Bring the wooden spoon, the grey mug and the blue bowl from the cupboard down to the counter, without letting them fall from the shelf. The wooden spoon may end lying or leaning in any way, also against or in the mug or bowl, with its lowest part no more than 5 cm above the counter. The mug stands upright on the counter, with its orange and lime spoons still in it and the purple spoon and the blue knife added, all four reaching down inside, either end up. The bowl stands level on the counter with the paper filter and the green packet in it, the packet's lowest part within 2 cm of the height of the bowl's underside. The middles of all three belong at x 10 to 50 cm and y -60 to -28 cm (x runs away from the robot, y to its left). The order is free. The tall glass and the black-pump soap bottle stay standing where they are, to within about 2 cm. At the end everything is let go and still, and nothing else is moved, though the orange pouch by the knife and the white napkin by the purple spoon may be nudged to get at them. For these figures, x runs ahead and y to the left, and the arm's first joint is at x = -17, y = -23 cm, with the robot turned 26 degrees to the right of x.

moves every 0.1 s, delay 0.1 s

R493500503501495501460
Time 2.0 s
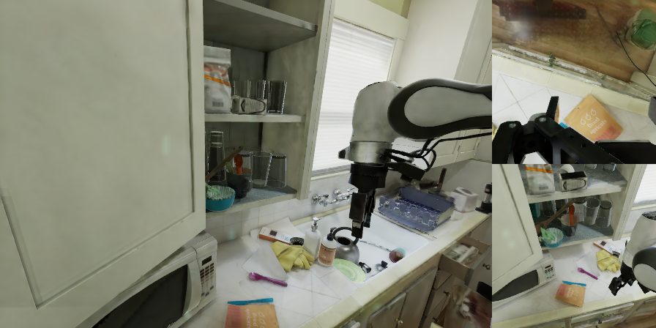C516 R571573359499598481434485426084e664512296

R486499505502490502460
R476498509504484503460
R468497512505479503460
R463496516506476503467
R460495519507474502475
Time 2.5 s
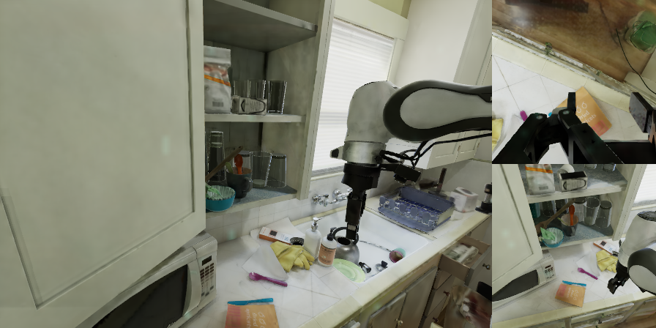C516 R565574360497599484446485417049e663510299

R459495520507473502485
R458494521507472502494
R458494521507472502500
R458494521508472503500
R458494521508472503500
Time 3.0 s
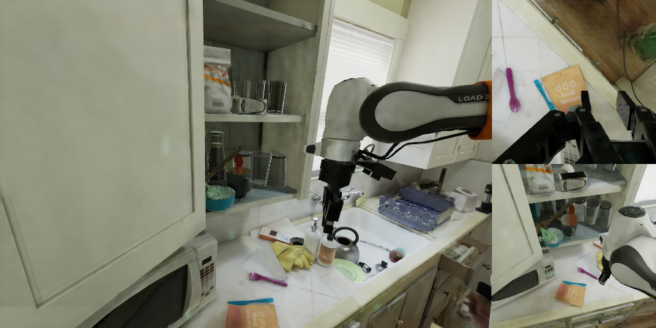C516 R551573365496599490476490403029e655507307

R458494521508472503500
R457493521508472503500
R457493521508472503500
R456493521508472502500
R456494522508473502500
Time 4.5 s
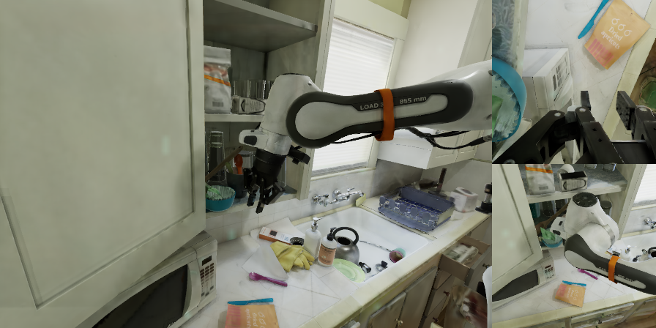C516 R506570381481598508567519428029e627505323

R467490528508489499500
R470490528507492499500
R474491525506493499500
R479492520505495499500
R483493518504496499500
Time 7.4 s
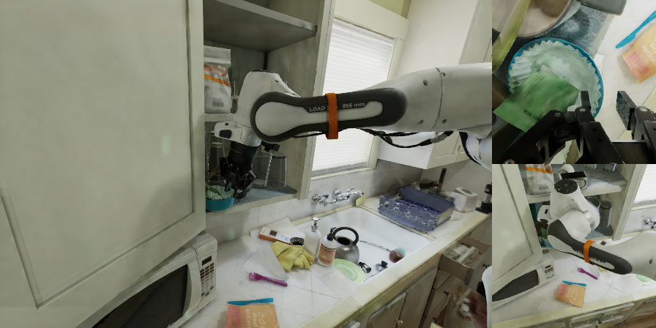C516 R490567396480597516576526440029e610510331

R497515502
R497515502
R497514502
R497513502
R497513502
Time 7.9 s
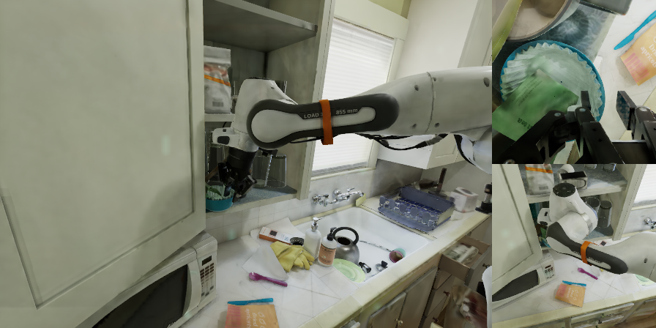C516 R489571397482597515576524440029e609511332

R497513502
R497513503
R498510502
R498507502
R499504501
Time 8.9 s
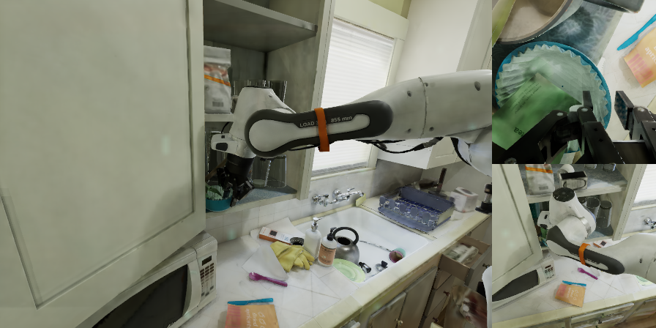C516 R488575397481597516576525440021e608511332

R502500499500500501484
R502498499500500500493
R503498499
R503498499
R502498499
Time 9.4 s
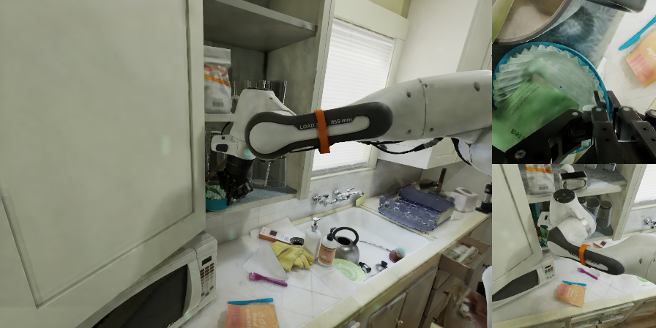C516 R488576398480597516576526440004e608511332

R502498499
R501498499
hold
hold
hold
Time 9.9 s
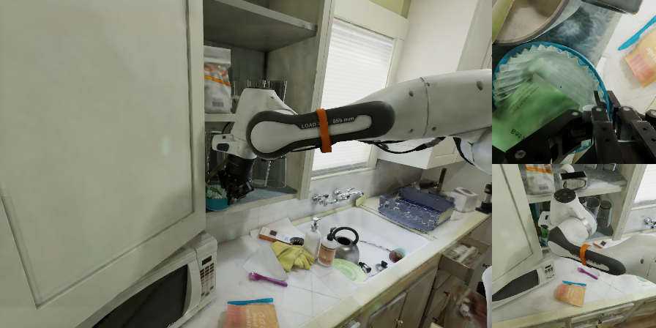C516 R488575397480597516576526440004e609511332

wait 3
R505495497
R509490494
R517489488
R523491483
R530490477
R535488473500501501496
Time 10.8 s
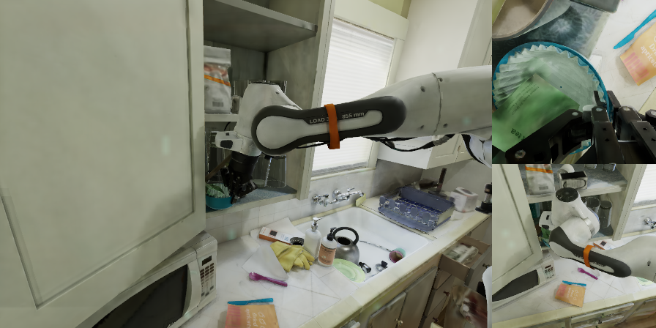C516 R491573394480597516577525441004e613509330

R539490468
R541493465
R539497466
R534510468
R530523471501501501496
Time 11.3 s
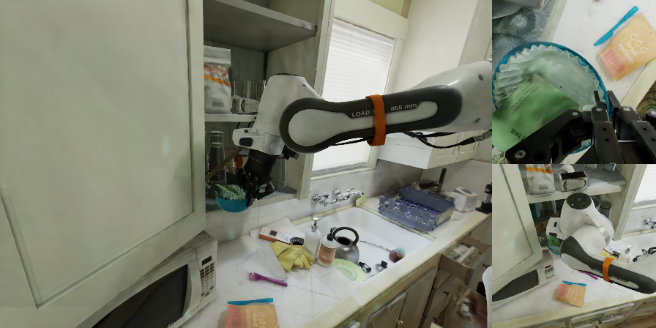C516 R504569384480597515577525442004e626505324

R526532472
R519541479
R514545484
R510547489500502502496
R506535493
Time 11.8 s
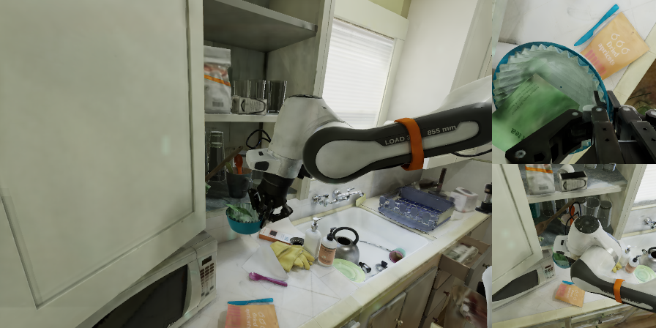C516 R513582375481597515578524442004e635504319

R503534496
R501535498501502503496
R501541499501501503496
R499533500
R498536502
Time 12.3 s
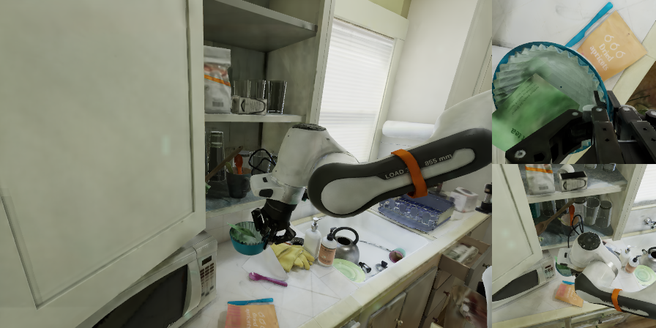C516 R516597373481597515579524443004e635504319

R497538505
R496545507
R496537508
R496539509
R495540510
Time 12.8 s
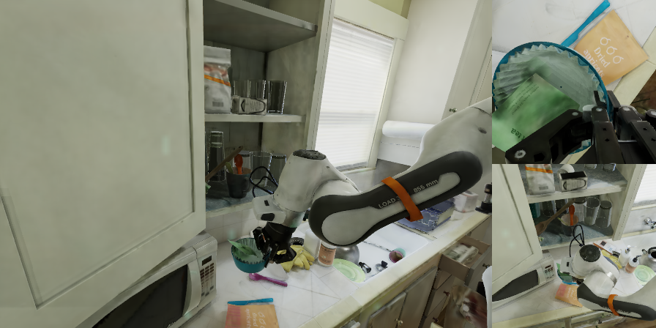C516 R517611373481597515579524444004e631505321

R496545512501502502496
R496536511
R495538513500501501496
R494539515
R494544517
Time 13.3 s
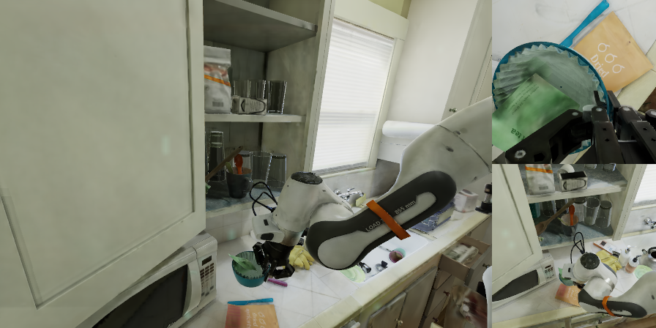C516 R518625375481597514579524444004e624506324

R494537516
R493538521501499502496
R490538525501498502496
R489540529501498502496
R485539536500498501496
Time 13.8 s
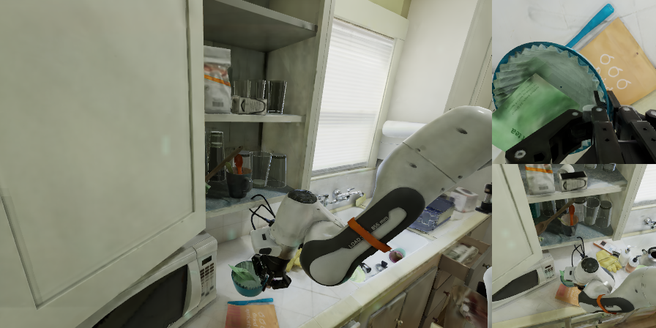C516 R518639379480597514580524445004e615508330

R479537541500498501496
R474533546500497502496
R475525537
R474524537
R472523537500498502496
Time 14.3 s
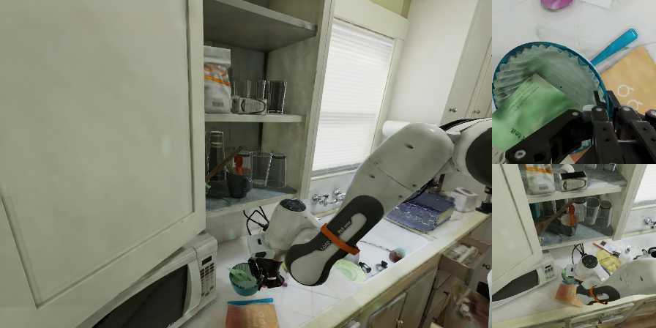C516 R516650391480597514582524449004e604514337

R471521539
R475518533
R479522526499499502496
R483524517
R485524513
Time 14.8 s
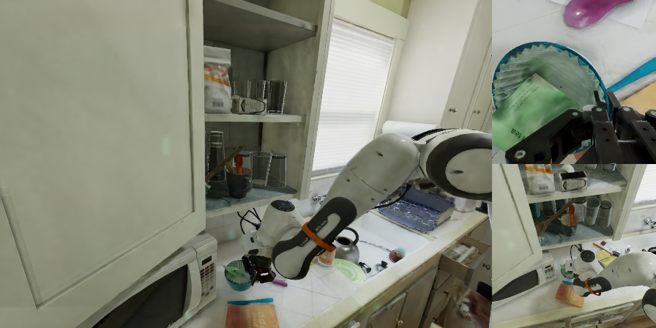C516 R511656400480597513584524451004e598520344

R486523512
R487519511
R488516509
R489514508
R490513507
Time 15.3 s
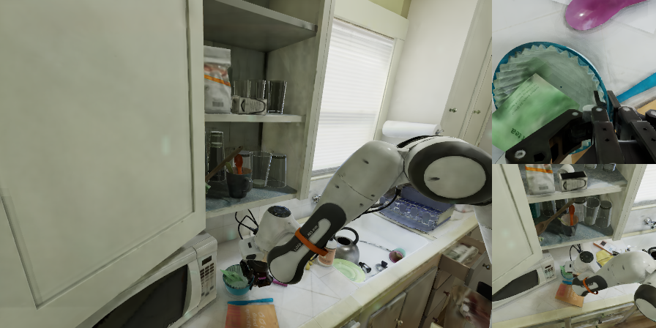C516 R510662402480597513584524452004e594524348

R490513507
R491513507
R491511508
R491508508
R491506508
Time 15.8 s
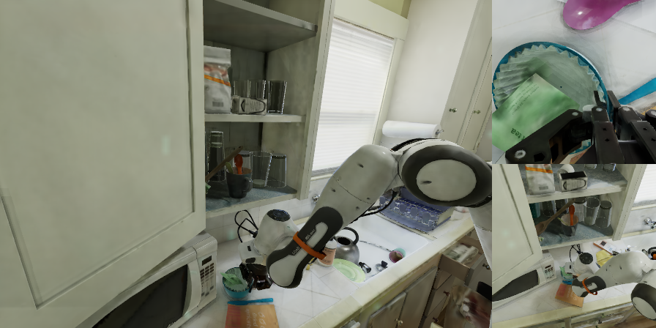C516 R509666402480597512584524452004e592526349

R491504507
R492504507500501502522
R493504506500501502522
R495504504500501501520
R497503502500501500511
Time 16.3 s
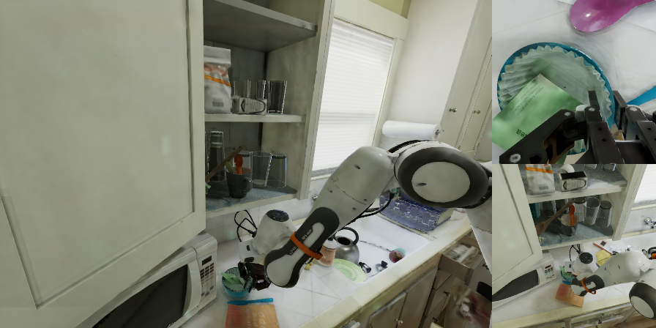C516 R507666403478597513584525451019e591527350

R499502500
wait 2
R502499499
R502499499
R502499499
R502499499
R502499499
R502499499
R502499499
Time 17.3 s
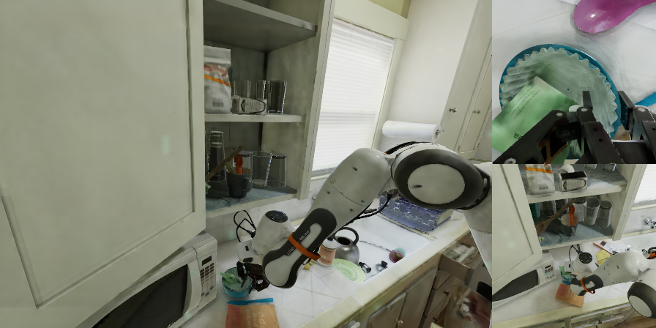C516 R507667404478597513583525451026e590528350

R502499499
R502499499
R502499498
R501499498
R502499498
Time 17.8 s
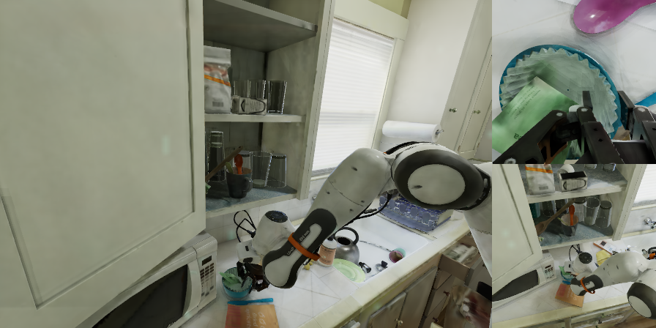C516 R507667404478597513583525451026e590528350

R502499499
R502499499
R502499499
R502499499
hold
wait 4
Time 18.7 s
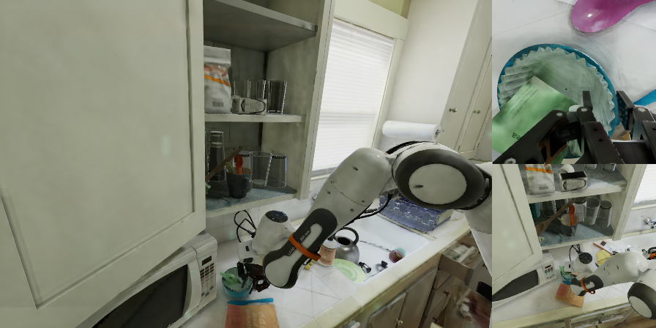C516 R507667404479597513583525450026e591527349

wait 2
R502492499
R504483498
R506471496500500500505
R509462495500500501505
R509462491503494497500
R509465488506489494500
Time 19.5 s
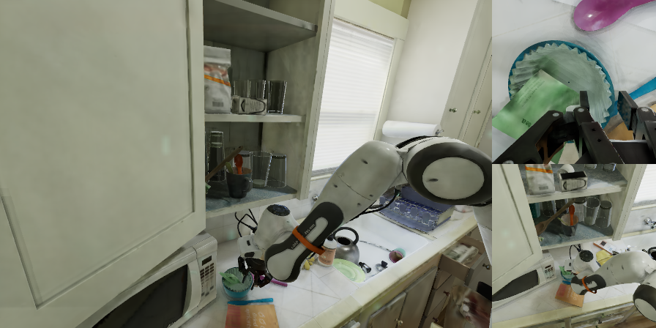C516 R508660403479597513583525451031e594523347

R506474486509483491500
R503482485510480489500
R501488486511478488500
R500491488512478488500
R499492490513478488500
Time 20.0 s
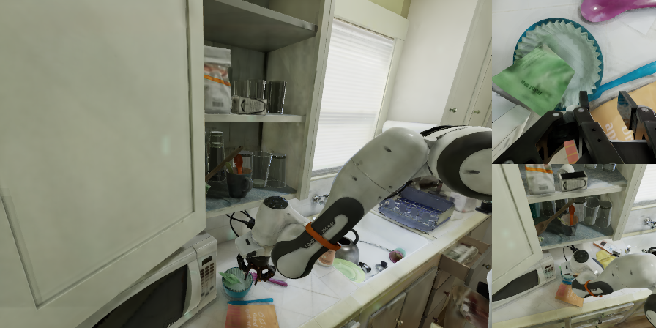C516 R510651397486597519594519472031e599518340

R498492491513478488500
R497492491513478488500
R495491492513478489500
R493491493513479489500
R491491494513479489500
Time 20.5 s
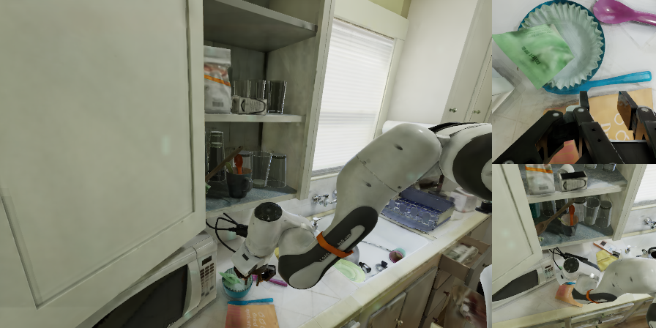C516 R510648393494595531600506501031e599516335

R490491495514479489500
R488492496514479488500
R486493497514479488500
R484494497514479488500
R483495498515479488500
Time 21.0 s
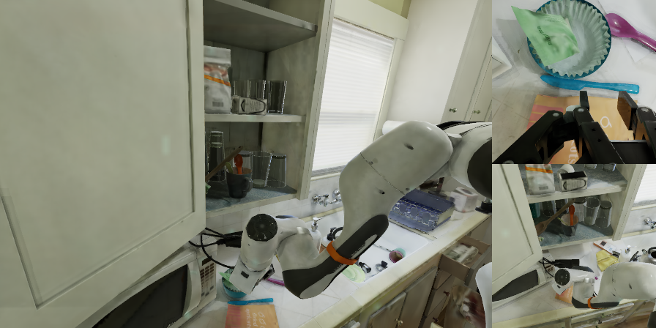C516 R509645389499590544596489525031e598516332

R482497499515478487500
R480499499515478486500
R479501499515478486500
R477504499515477485500
R476506499515477485500
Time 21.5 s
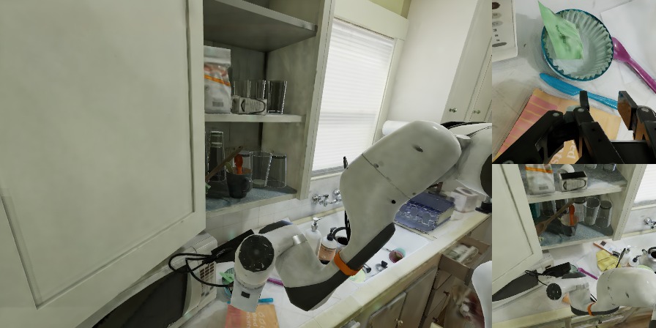C516 R507642387500580560585469542031e597516329

R475507499516477484500
R474508499516478484500
R473509499516478484500
R473509499516478484500
R472512501515479485500
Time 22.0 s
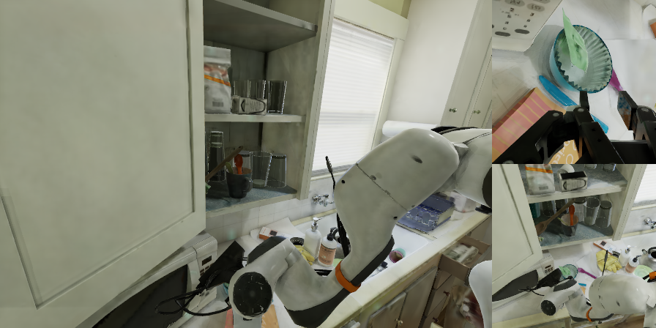C516 R502641386497567574566446552031e592519326

R472514504515479485500
R476517508511484489500
R480518511507489492500
R483518512503493495500
R484516511502495496500
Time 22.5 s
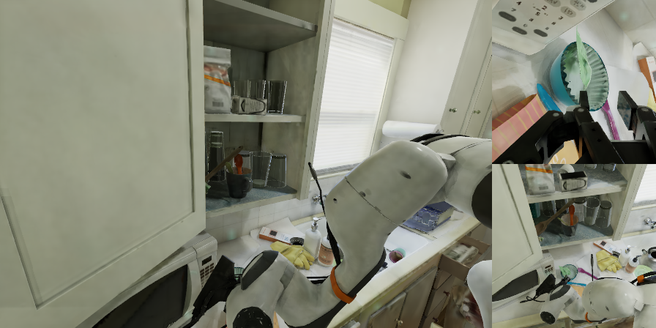C516 R498643388492557582550431553031e587522324

R484516509501495497500
R485517508500495497500
R485518507500495498500
R486518507499495498500
R486517505499495498500
